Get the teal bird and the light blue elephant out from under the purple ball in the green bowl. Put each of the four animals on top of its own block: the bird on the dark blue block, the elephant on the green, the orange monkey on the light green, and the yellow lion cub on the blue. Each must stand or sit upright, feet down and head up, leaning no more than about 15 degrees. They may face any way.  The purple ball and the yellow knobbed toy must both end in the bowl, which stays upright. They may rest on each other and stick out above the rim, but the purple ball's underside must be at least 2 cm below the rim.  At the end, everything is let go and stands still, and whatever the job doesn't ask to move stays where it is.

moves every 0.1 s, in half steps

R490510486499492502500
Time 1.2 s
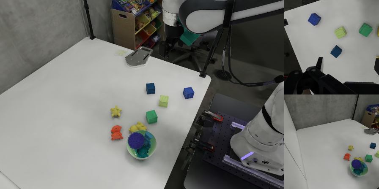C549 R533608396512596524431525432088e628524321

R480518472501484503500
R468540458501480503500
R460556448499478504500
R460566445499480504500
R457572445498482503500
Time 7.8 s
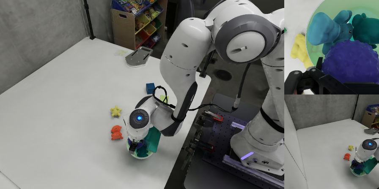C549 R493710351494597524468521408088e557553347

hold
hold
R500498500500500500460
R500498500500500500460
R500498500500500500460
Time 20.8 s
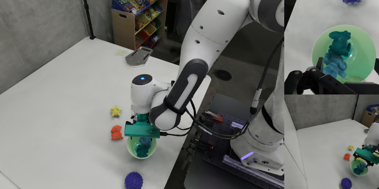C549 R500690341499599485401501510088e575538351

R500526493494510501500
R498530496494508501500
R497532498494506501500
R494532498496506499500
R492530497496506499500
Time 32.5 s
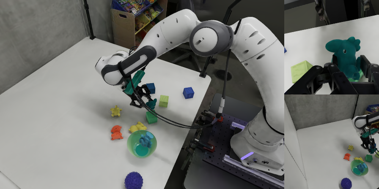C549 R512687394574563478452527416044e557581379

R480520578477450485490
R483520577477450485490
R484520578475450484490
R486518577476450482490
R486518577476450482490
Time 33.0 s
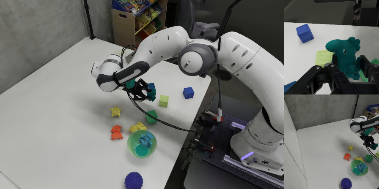C549 R514688411585552497484522404044e550596375

R487518575478450483490
R487518575478450483490
R489516574478450483490
R491514576476450482490
R491512576476448482490
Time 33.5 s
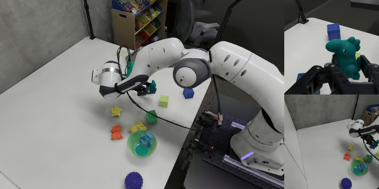C549 R516688427589541518514512402044e548604371

R488516576476448482490
R490518577476446482490
R491518576476444482490
R495518573477444480490
R497514570477444480490
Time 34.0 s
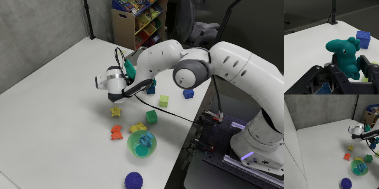C549 R516690443585534541543500410044e548604372

R500510562476448482490
R501508546478460486490
R500518526481472490490
R497526512483480493490
R492534504486484496490
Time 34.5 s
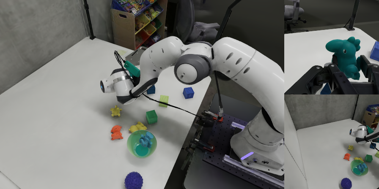C549 R518692452579530553558490419044e549600374

R490536501488486497490
R488536500489486498490
R486536500489488498490
R486538500489488498490
R486540500489490498490
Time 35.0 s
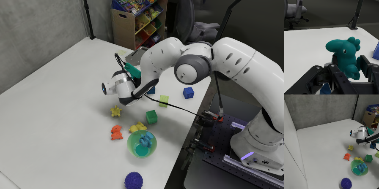C549 R518695452578530555560489421044e549600374

R486538500489490498490
R486532500489490498490
R484528499491490499490
R482524498491492499490
R482522498491492499490
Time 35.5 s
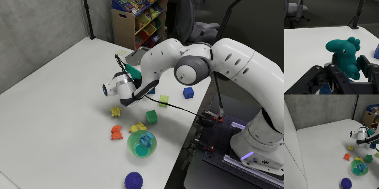C549 R519697453577530556561488422043e549601374

R482522498491492499490
R485518497494494498490
R489512495
R492506497
R494502498
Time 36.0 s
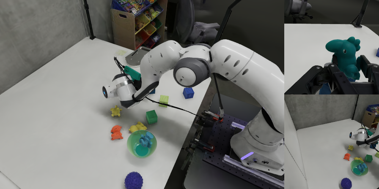C549 R517699452575531558564485425043e549602373

hold
hold
hold
R502502497
R502502497
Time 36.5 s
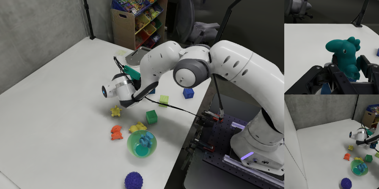C549 R516699453576532557564485424043e549603373

R502502497
hold
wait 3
R499502497502500497490
R495508497506500494490
R493512496507500493490
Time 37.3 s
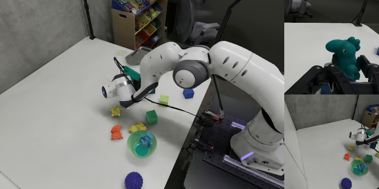C549 R516700452576531557563485424043e548605372

R492512495509500489490
R493514496508500491490
R496514499506500494490
R498514503503500495490
R501510506
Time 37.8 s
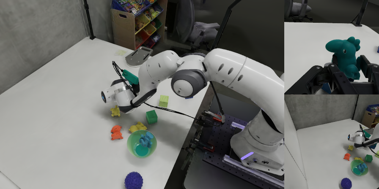C549 R515704451576528558563485424043e547612370

R501504506
R501504506
R501504506
R501504506
R502504504
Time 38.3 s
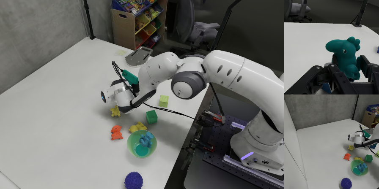C549 R515704451577527558563485424043e547614370

R502504504
R501504503
R501504503
R502504504
R502504504
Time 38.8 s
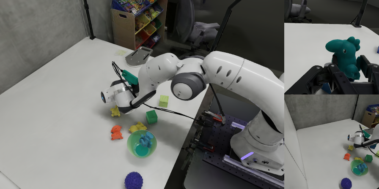C549 R515704451577526558563485423043e547615369

R502504504
R502504504
R502504504500500500527
R502504504500500500527
R501504503500500500527
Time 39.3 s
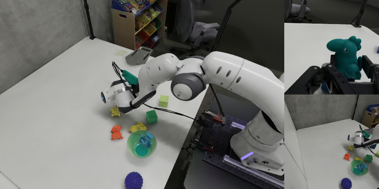C549 R515704451577526558562485423054e547615369

R501502503500498500520
R498496503502498501512
R495492504
R495492504
R497492501
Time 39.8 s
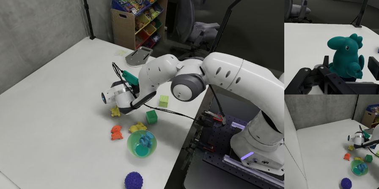C549 R515705452577525558563485424070e548616369

R498494499
R498496499
hold
hold
hold
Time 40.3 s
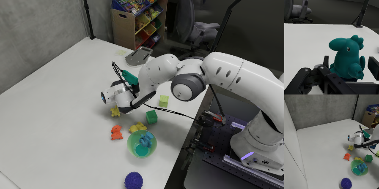C549 R515704452577526559563486424070e547615369

R489488488
R475474479
R459460468
R446448458
R454432458
R463424461498506496500
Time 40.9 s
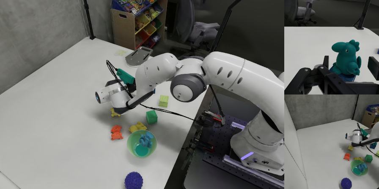C549 R507696448575526561565488425070e546612366

R482428474495506497518
R496434481495508497518
R507440486495508497515
R514442485495508497506
R517460485493506496500
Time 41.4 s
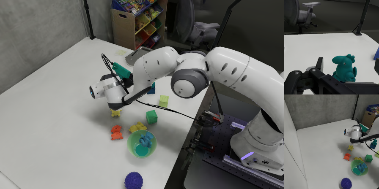C549 R503685447575526561565489425088e545606365

R519476486493506496500
R520490484493506496500
R519498486493506496500
R516502487495506497500
R513502487495506497500
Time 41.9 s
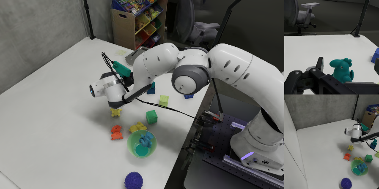C549 R504683447575526560565487425088e545602366

R510498488495506497500
R505496492
R502496497
hold
hold
